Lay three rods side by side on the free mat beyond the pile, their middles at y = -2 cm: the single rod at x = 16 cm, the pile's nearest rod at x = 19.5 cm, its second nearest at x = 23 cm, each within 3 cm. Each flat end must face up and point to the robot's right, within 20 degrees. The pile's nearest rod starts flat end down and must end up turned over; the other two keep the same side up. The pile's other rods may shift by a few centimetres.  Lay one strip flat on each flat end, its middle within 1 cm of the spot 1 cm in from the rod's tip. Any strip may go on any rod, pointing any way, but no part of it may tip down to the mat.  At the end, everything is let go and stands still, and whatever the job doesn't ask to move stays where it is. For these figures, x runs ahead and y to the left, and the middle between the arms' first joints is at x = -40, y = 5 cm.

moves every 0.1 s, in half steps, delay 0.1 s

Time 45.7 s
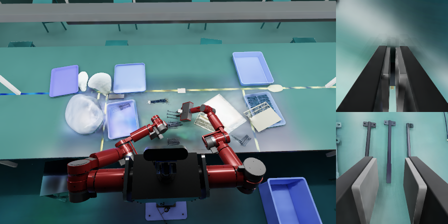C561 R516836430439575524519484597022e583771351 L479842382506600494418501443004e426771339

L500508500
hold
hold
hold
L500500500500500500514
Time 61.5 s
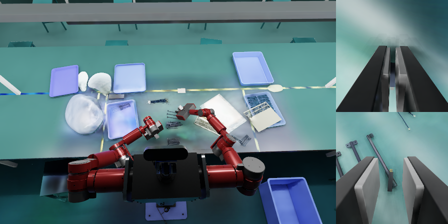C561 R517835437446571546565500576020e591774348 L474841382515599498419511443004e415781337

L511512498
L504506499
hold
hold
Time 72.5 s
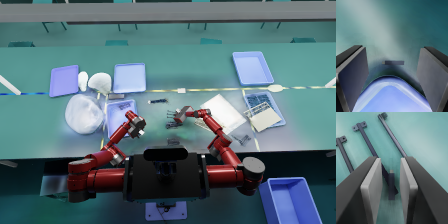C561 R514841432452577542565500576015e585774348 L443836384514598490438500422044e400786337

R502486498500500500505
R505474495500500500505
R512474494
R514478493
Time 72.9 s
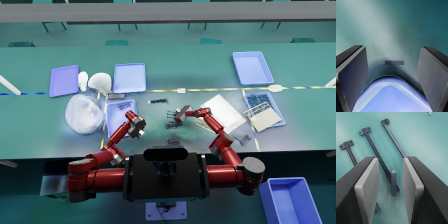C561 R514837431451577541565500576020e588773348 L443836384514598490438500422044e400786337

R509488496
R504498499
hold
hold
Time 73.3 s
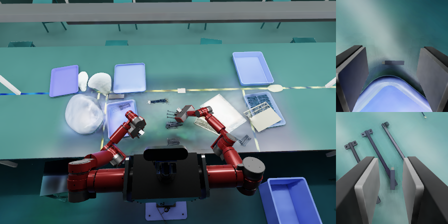C561 R515835430451577542565500576020e591773348 L443836384514598490438500422044e400786336

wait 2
L500510500500500500495
L502520500500500500495
L500526500500500502495
L500528500500500502495
L500522498500500500495
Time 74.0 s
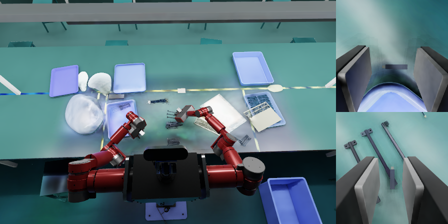C561 R515835430452577542565500576020e591773348 L443840385514599490438500422038e400786336

L498516498500500500495
L498510498
L498506498
L498504498
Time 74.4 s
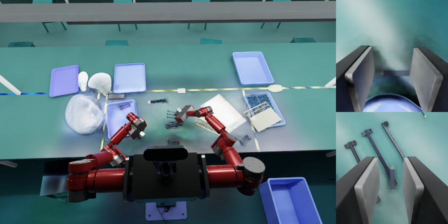C561 R515835430452577542565500576020e591773348 L443843384514599490438500422033e399787335

hold
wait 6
L500500500500500500495
L500500500500500500495
L500500500500500500495
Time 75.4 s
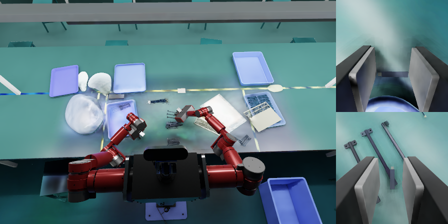C561 R515835430452577542565500576020e591773348 L443844384514599490438500422030e399787335

L500500500500500500495
L500500500500500500495
L500500500500500500495
L500500500500500500495
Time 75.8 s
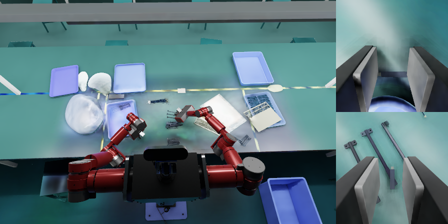C561 R515835430452577542565500576020e591773348 L443844384514599490438500422027e399787335

L500500500500500500509
hold
hold
hold
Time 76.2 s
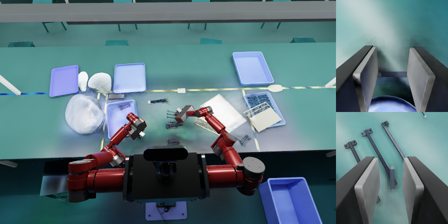C561 R515835430452577542565500576020e591773348 L443844384514599490438500422027e399787335

L502498500500494500500
L504498501500490500500
L508498500498480500500
L513498499498470500500
L515500499500468498500
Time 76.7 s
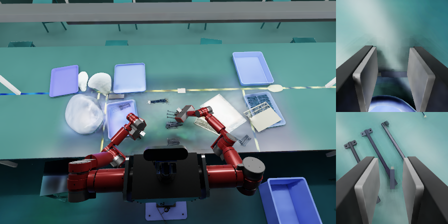C561 R515835430452577542565500576020e591773348 L444843384514599491448500415027e401788334

L515500499500468498500
L513500497500466500500
L515500497500468500500
L515500497500468500500
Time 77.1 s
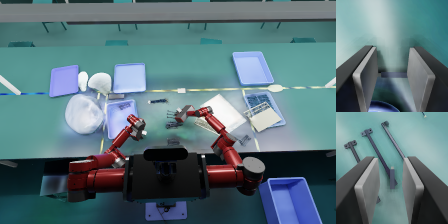C561 R515835430452577542565500576020e591773348 L446843384516599495471500404027e404790330

L515500499500468500500
L513500499498474498500
L511500498498480498500
L504500499500490500500
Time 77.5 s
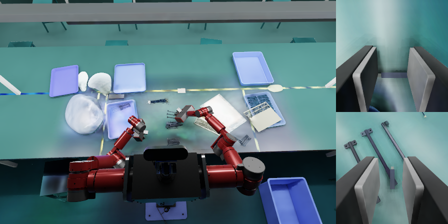C561 R515835430452577542565500576020e591773348 L448843384517598499492500400027e407791328

hold
hold
hold
L502500500500500500514
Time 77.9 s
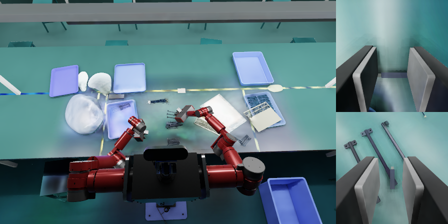C561 R515835430452577542565500576020e591773348 L449843384517599499494500400027e408792327

L502500500500500500512
hold
hold
hold
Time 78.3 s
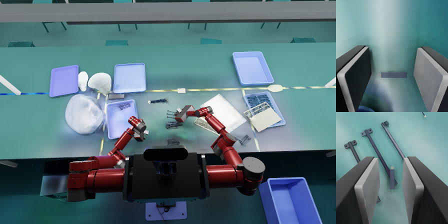C561 R515835430452577542565500576020e591773348 L449843384517599499494500400039e408792327

hold
L500486500
L500472500
L500474500500516500495
L500480500500532500495
L495488503500550500500
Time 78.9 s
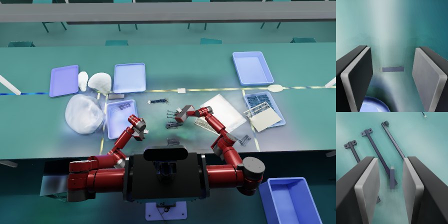C561 R515835430452577542565500576020e591773348 L449839384517598497486500401036e408790329

L493496503500564500500
L489498502502568500500
L489496502502568500500
L491496502500570500500
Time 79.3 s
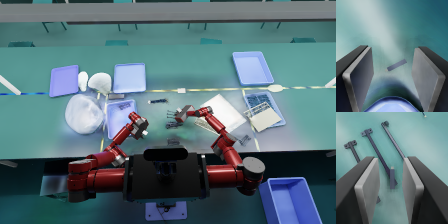C561 R515835430452577542565500576020e591773348 L448838383515598490441500419035e404786336

L491496502500570502500
L491496502502568502500
L491496502502570500500
L491496502500562500500
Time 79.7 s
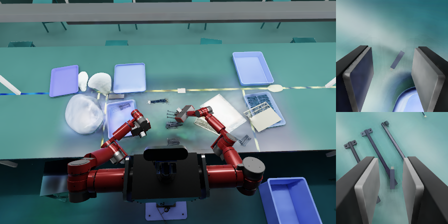C561 R515835430452577542565500576020e591773348 L447837383507598484408500461035e402780342

L493496503500554500500
L495498503500536500500
L496500501502522502500
L498500500502510500500
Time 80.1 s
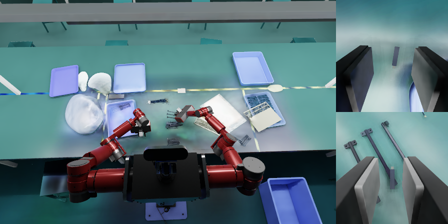C561 R515835430452577542565500576020e591773348 L446837383501598482400500494035e401776346

hold
hold
hold
hold
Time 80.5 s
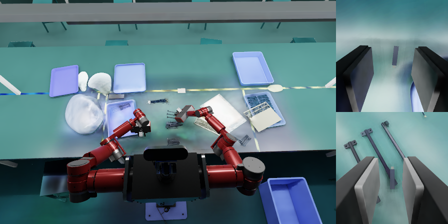C561 R515835430452577542565500576020e591773348 L446836383501599483400500497035e401776346

hold
L498510498500504500474
L497520493500508500474
L496524489498510502489
L496526489498510502500
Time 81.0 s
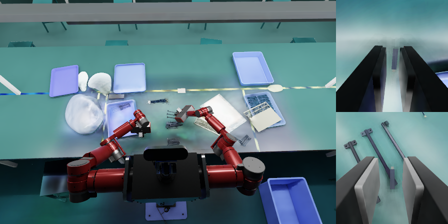C561 R515835430452577542565500576020e591773348 L446839383500599483400500501010e401777345

L497520493500506500500
L499514496
L498508498
L498506498e509510490
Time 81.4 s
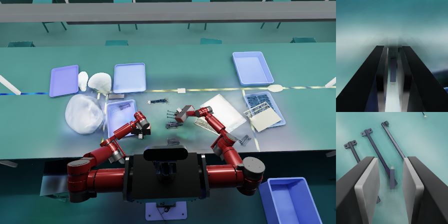C561 R515835430452577542565500576020e591773348 L445843381499598483400500504008e401778344

L498504498e509510490
L503502495
hold
hold
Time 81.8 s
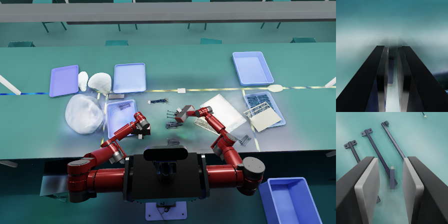C561 R515835430452577542565500576020e591773348 L445843381499598483400500504008e401779343

hold
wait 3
L500500500500500500495
L500500500500500500495
hold
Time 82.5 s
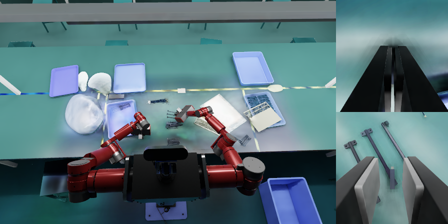C561 R515835430452577542565500576020e591773348 L445843381499598483400500504001e401779343

hold
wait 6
L500498502500500500521
L502494502500500500521
L502492502500500500510
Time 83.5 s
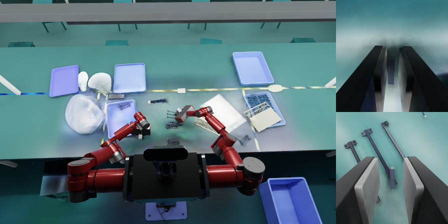C561 R515835430452577542565500576020e591773348 L445843381499598482400500504016e401779343

L502490502
L502494502
L502498502
hold
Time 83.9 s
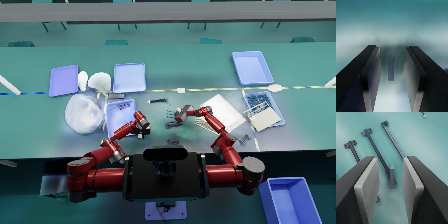C561 R515835430452577542565500576020e591773348 L445842381499598482400500504021e402779343

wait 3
L502504500500502500488
L502508498500502500488
L500508498
L498506498
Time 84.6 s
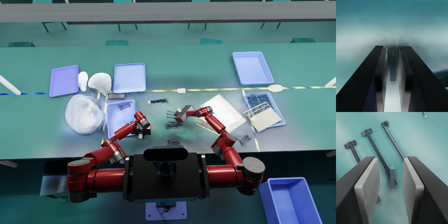C561 R515835430452577542565500576020e591773348 L446843381499598482400500505009e402779343

L498504498
hold
hold
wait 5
L500500500500500500495
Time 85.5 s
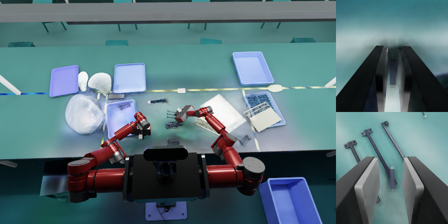C561 R515835430452577542565500576020e591773348 L445844381499598482400500505009e402779343

L500500500500500500495
hold
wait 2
L500500500500500500509
hold
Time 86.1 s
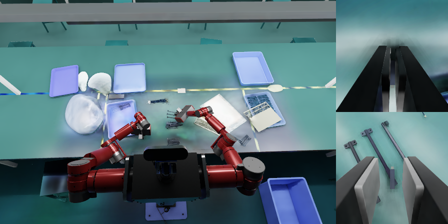C561 R515835430452577542565500576020e591773348 L445844381499598482400500505004e402779343

hold
hold
L502492498509498496500
L506482499518498492500
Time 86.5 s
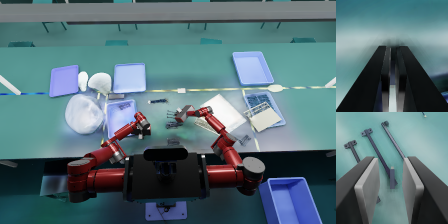C561 R515835430452577542565500576020e591773348 L446843381500599484400501505004e401780342

L517488498526490485500
L527496498531480480500
L539500492527474481500
L547500492520470484500e524544440
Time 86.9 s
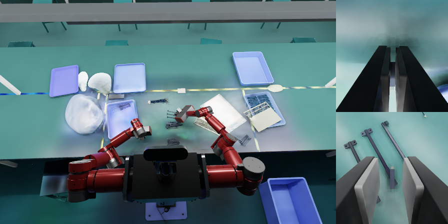C561 R515835430452577542565500576020e591773348 L450840382512599505401512495004e396789334

L559500495507466485500e553526455
L569502493495462485500
L566500499494464488500
L562500500494468488500
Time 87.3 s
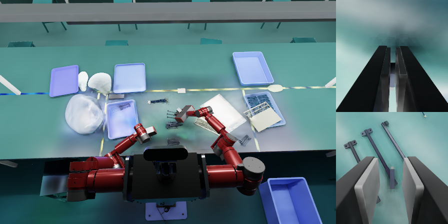C561 R515835430452577542565500576020e591773348 L462841381518597514407522470004e404794326

L551500499496474489500
L541500501495476493500
L537502500495478493500
L537502500497482493500
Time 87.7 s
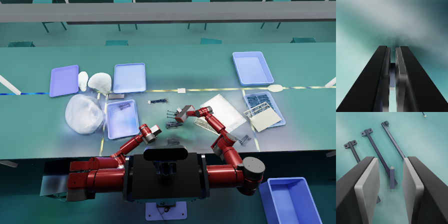C561 R515835430452577542565500576020e591773348 L472841382522596515417527451004e412793324

L521508499499488496500
L510510500
L502506498
L500502500
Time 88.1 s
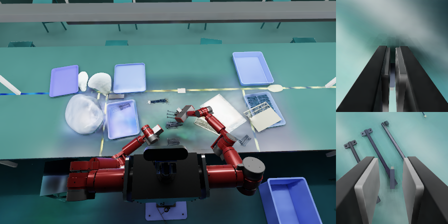C561 R515835430452577542565500576020e591773348 L476842382523596516421528445004e415793323

L502500500
hold
L500500500498500500514
L500500500498500500513
hold
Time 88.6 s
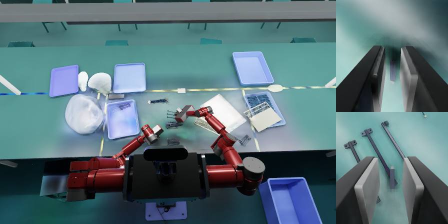C561 R515835430452577542565500576020e591773348 L476843381524596515421528445015e415792323

hold
hold
hold
L500484500500500500517
L500470500500500500517
